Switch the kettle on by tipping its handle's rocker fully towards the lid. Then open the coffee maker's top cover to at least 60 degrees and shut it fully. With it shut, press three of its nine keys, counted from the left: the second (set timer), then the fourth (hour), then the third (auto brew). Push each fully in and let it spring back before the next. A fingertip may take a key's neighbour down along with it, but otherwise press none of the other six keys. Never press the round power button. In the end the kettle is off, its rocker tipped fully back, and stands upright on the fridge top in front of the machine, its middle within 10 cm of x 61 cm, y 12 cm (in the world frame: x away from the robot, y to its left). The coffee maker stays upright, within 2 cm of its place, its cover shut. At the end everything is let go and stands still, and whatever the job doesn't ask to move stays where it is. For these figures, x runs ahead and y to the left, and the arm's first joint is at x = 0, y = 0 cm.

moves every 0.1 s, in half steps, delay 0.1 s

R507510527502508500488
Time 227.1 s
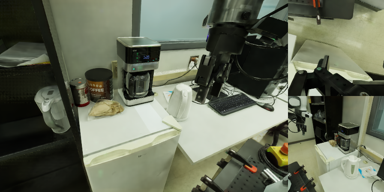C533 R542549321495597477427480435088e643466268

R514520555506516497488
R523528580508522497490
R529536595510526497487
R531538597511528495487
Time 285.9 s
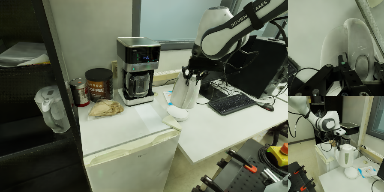C533 R565583410503598517401501514033e614462309

R420456446
R418460451
R414458449
R412458449
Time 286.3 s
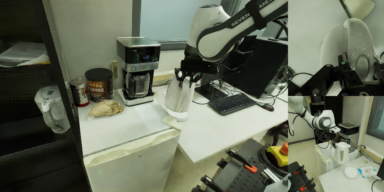C533 R554583401503599517401500514033e614462306

R412456451
R412458453
R411458455506504499490
R411458459506504499490
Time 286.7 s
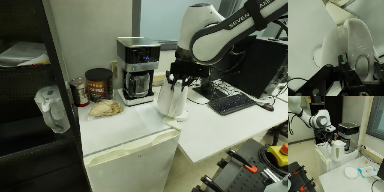C533 R543583392502599517401500514033e612462305

R407458462506504497490
R404460464506504497490
R404462468506504497490
R398466471506504497490
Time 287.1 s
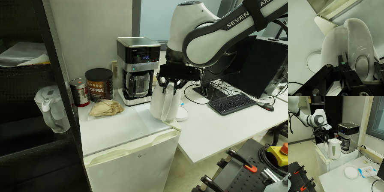C533 R531583383502599517401500514033e609462304

R396468473506504497490
R407470480506504497490
R410472486504504498490
R417474491504504498490
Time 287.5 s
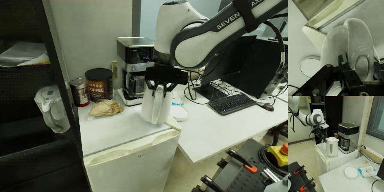C533 R520584377502598517401500513033e604463305

R421474495504506498490
R436470499504506500490
R442470500504506500490
R448468500504504500490
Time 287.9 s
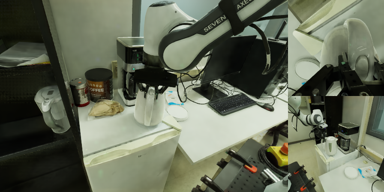C533 R511585375502598517401500514033e599465307

R452468499504504498490
R453468497504504498490
R455468497504504498490
R458468499504504500490
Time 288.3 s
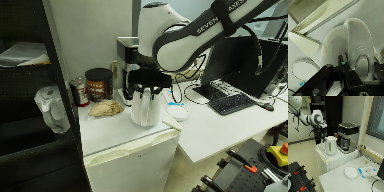C533 R507586375502598517401500513033e596466308

R458468499504506500490
R460466498504506500490
R464466500504506500490
R470464501
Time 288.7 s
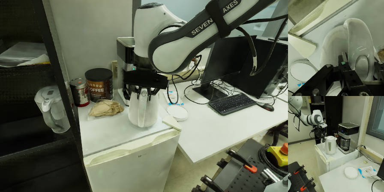C533 R504586374502598518401500514033e594467309

R476464501
R480464502
R480462500
R482466502
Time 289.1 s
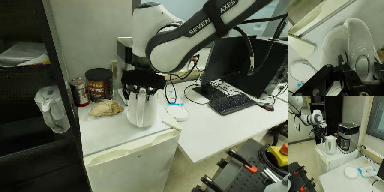C533 R503586374502598518401500515033e593467309

R488476501
R498488502
R506498501
R508504499
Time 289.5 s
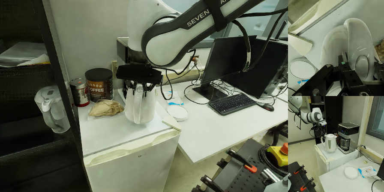C533 R500581374503598519401499516033e593467308

R508504499
R506504499
R504510500504498500490
R504516500510498499490
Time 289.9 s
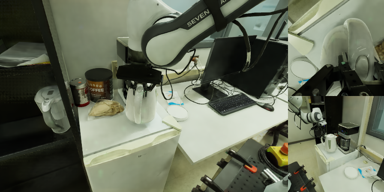C533 R501582375503598520401500516033e593467308

R504524500510498499490
R498528496506500501490
R493534493
R489534495
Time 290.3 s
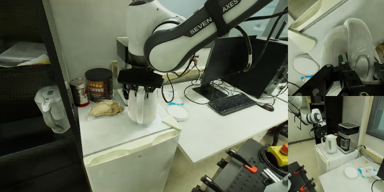C533 R502584375506597523401502516033e593467308

R490530497
R490526499
R490524499
R492518499
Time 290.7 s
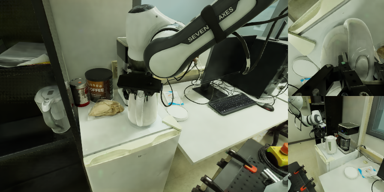C533 R502587375506597523401502517033e591468309

R492518499
R492520499
R492520499
R494522499
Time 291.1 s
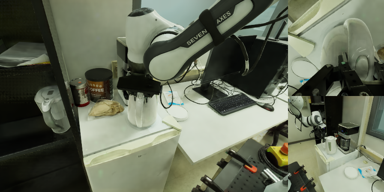C533 R502589374506597523401502517033e590469310

R494518501
R494514501
R494510501
R494506501
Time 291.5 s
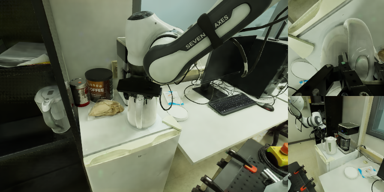C533 R502591374506597523401502517033e589469310

R494506501
R496506500
R498504498
R500504498
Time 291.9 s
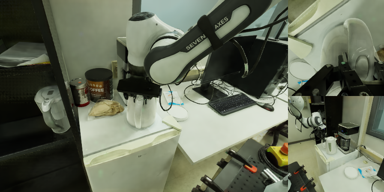C533 R501591375504597523401500516033e589469310

R500504498
R500508498
R500512498
R500512498
R500512498
R500512498
R500512498
R500512498
R500510498
R500510498
R500510498
R500510498498500500521
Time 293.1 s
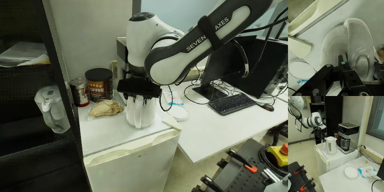C533 R501591375504597524401500516033e589469310

R500510498498500500521
R500510498498500500521
R506512495498500496512
R510514495
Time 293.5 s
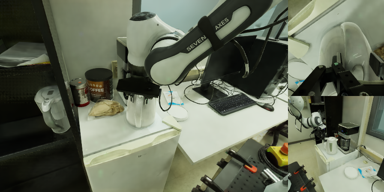C533 R500591375502597524401498515052e589469310

R508512497
R506508497
R506502497
R504498500
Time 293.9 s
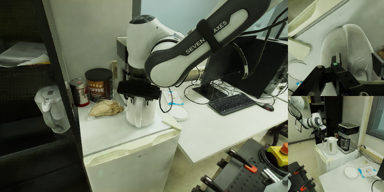C533 R501593374503597524401499515053e589470310

R502496500
R502496500
R500496500
R498476496500500500518
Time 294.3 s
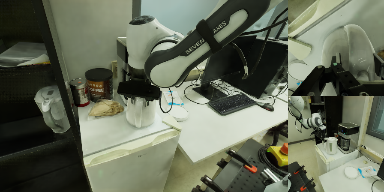C533 R501593374504597523401500516053e589469310

R497456490500500500518
R496418480500500500515
R495388468500500502505
R494366460
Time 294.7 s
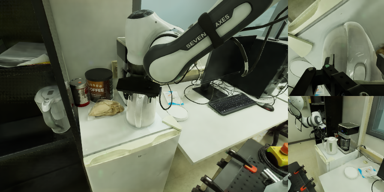C533 R501588374505597524401501516071e591468309

R495358454
R499360454
R499364456
R500408468496496500500
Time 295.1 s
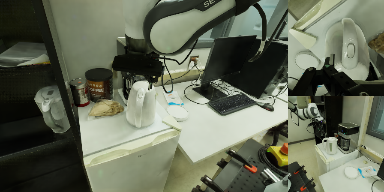C533 R500567369505597525402500518071e598464304

R500450478494494501500
R499486488494494501500
R497504492494496499500
R495508494
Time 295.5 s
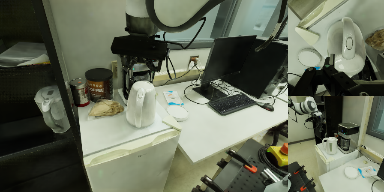C533 R500558367504597525402500517071e603463301

R495508494
R494506497
R494502501
R494500503
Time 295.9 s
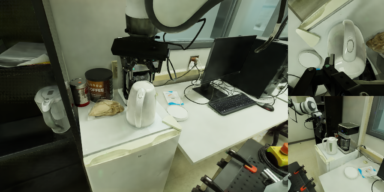C533 R500559366505597523401501516071e602463301

R496498502
R498498502
hold
hold
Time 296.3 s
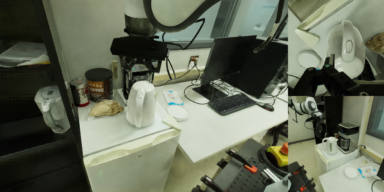C533 R500559366504597523401501516071e602463301

hold
hold
hold
hold
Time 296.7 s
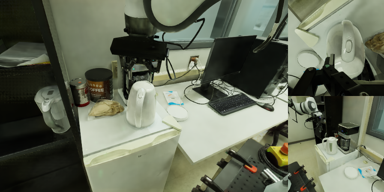C533 R500559366504597523401500516071e602463301

hold
hold
hold
hold
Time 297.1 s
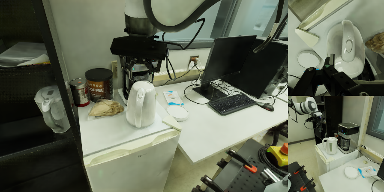C533 R500559366504597523401501516071e602463301

hold
hold
hold
hold
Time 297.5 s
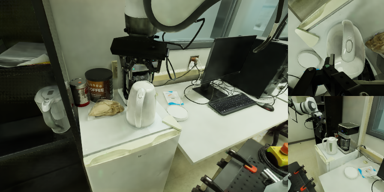C533 R500559366504597523401501516071e602463301

done
